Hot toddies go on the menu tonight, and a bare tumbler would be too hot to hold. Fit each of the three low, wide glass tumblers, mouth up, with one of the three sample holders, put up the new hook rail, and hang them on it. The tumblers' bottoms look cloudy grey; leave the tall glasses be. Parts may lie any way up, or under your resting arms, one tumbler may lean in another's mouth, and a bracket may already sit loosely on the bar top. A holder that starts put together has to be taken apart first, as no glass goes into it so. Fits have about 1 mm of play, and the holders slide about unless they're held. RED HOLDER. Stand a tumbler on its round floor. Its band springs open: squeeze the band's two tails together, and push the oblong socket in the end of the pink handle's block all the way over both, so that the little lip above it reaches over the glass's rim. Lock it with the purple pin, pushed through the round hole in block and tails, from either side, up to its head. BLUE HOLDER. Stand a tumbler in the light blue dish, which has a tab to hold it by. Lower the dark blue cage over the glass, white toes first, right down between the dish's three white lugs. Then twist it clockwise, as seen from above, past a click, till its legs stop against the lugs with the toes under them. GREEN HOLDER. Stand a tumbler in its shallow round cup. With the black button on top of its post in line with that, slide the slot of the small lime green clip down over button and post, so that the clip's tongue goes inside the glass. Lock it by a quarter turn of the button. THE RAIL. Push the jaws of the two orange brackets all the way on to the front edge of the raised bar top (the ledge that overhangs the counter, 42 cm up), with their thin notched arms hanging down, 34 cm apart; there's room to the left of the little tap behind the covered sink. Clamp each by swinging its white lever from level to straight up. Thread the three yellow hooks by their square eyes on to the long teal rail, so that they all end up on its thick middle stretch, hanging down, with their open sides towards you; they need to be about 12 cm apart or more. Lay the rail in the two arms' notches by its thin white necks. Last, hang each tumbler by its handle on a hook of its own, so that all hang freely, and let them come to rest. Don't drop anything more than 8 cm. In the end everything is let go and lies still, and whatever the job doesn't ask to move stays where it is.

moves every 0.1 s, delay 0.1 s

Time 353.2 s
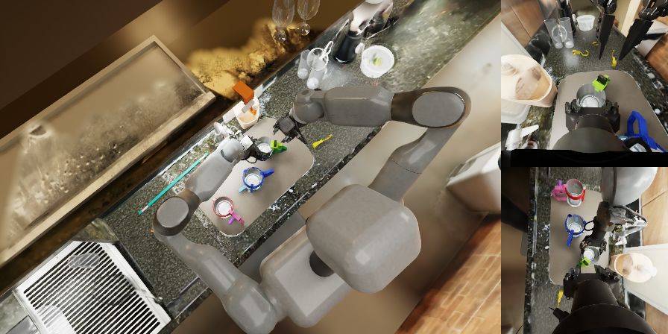C573 R531776364481598505428482567042e614647331 L520809368550578538560500420076e442713271

R499501498507483492500
R499503498506483491500
R499506497506483491500
R499509498507483492500
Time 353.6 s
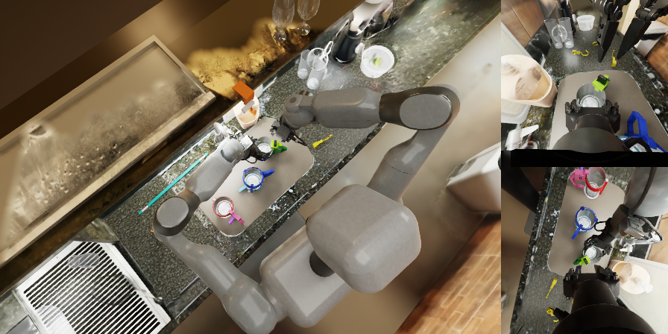C573 R531776365490599511412486545042e605643330 L520809368550578538560500420076e442713271

R499511497507482492500
R500513495506484492500
R500513496505486493500
R501512496503489494500
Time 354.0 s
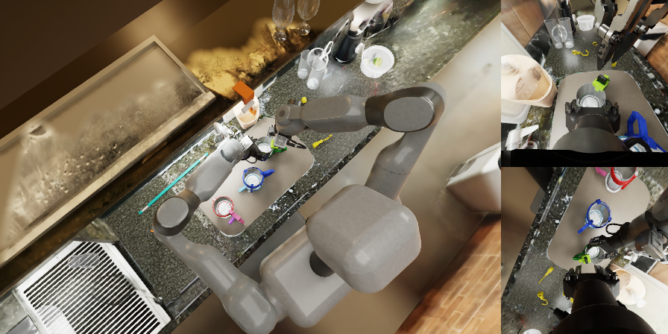C573 R530780365497598520403492523042e596642329 L520809368550578538560500420076e442713271

R501511497503490495500
R500511497503491495500
R500510496503492495500
R500509497503492496500
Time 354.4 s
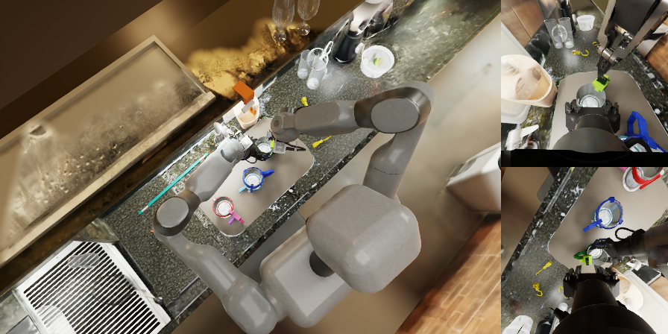C573 R530784365500597524401498510042e589641329 L520809368550578538560500420076e442713271

R501507497501494497500e496503504
R501506498e500505507
R500506499
R500506500
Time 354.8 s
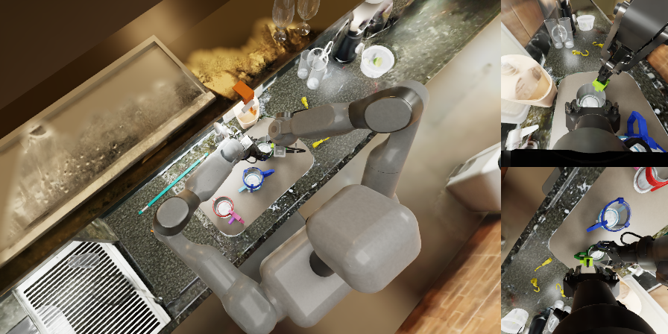C573 R530786365502597525400500505042e587642330 L520809368550578538560500420076e442713271

R500506501
R500506501
R500505501
R501505502
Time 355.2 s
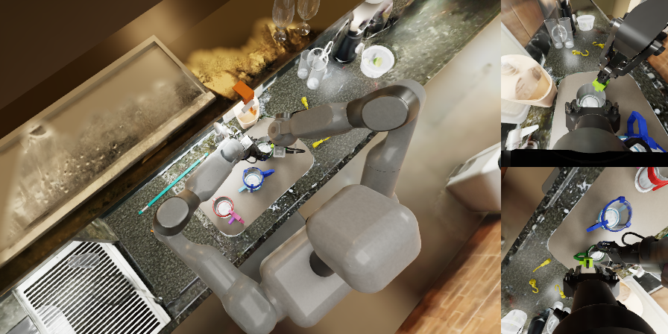C573 R530788365501597525400500505042e586643332 L520809368550578538560500420076e442713271

R501506502
R501506502
R501506501e502506507
R501506502e502506507
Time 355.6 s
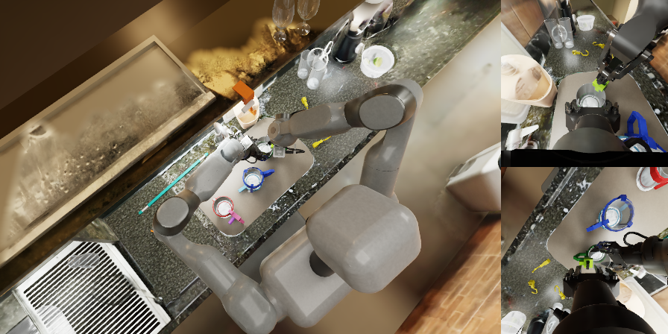C573 R530790366502597526400500505042e585645333 L520809368550578538560500420076e442713271

R500505500
R499503500
hold
hold
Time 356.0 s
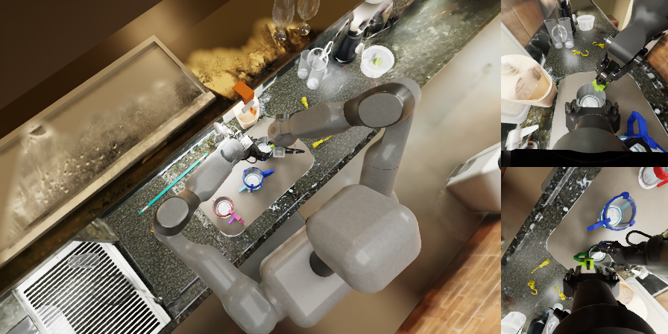C573 R531791366502597525400501505042e585646334 L520809368550578538560500420076e442713271

hold
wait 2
R500500500500500501460
R500500500500500501460
R501500500500501500470
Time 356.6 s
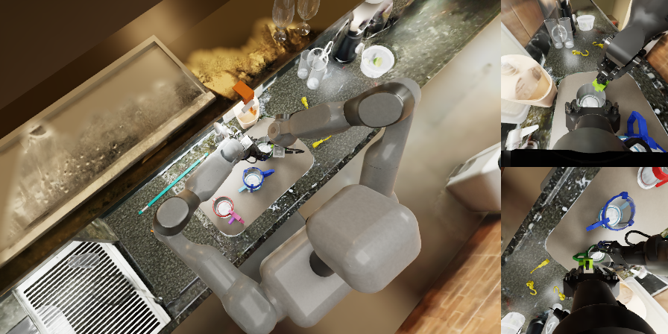C573 R530791366501597525400500505010e586646335 L520809368550578538560500420076e442713271

R501500500500500500490
R500500500500500500492
R500500500500500500492
R500500500500500500492
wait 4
R500500500500492500492
R500500500500484500492
R500499500500482500492
